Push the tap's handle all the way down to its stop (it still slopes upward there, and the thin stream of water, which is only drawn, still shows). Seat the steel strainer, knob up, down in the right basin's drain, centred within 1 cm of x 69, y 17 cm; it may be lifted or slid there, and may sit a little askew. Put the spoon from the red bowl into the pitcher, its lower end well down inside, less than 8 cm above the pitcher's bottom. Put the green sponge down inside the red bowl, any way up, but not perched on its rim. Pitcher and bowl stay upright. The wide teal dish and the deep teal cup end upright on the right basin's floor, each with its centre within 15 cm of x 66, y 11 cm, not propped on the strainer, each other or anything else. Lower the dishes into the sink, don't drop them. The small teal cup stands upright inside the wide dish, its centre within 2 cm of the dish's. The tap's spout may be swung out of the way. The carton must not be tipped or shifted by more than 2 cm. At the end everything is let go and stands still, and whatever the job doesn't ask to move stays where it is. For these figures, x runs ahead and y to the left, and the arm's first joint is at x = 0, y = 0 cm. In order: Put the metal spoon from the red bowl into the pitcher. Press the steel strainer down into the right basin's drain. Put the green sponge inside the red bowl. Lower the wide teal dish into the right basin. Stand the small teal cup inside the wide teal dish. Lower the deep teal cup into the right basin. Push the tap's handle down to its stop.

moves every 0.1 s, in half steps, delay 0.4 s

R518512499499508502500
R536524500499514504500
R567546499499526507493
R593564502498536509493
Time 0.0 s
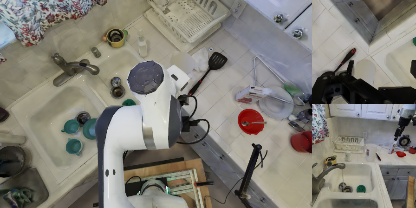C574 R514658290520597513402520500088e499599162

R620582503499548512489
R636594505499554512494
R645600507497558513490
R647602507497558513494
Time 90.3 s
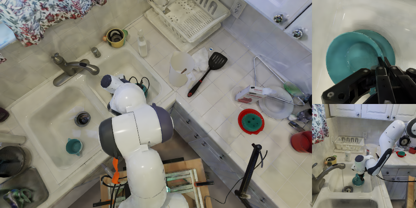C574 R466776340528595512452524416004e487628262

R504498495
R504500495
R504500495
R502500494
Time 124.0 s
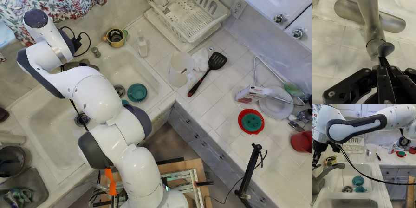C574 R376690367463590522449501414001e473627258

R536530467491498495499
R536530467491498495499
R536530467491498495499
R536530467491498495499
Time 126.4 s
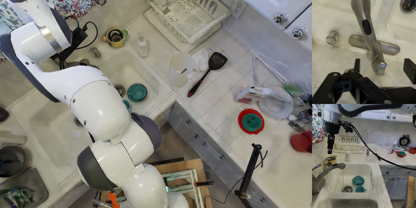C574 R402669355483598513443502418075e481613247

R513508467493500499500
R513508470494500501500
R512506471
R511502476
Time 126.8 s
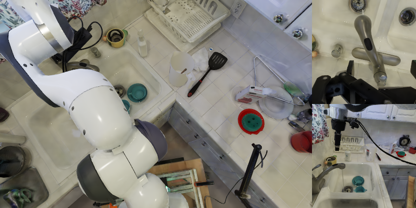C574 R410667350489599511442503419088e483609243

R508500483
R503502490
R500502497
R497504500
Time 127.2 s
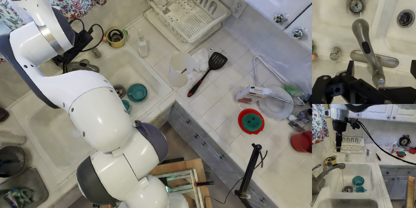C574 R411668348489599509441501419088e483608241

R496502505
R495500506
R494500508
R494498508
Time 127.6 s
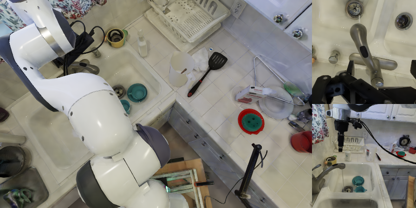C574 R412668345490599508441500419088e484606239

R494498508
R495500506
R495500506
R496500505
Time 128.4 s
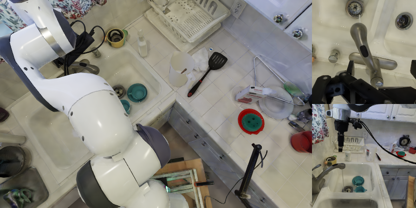C574 R412668346489599508442501419088e484606239

hold
hold
hold
hold
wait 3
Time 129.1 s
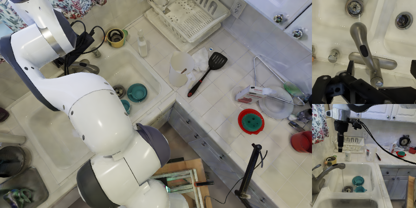C574 R412668346489599508442500419088e484606240

hold
hold
hold
hold
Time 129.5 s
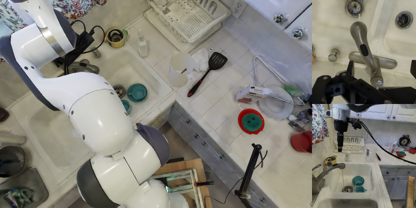C574 R412668346489599508442500419088e484606240

hold
hold
hold
hold
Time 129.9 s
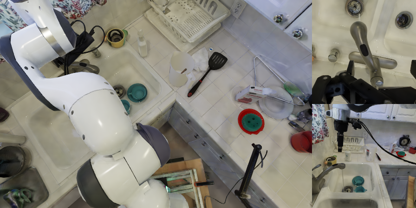C574 R412668346489599508442500419088e484606240

hold
hold
hold
hold
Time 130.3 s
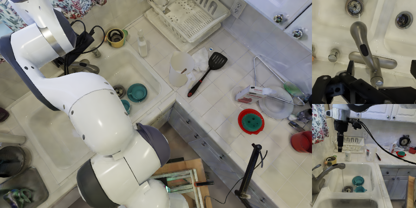C574 R412668346489599508442500419088e484606240

done
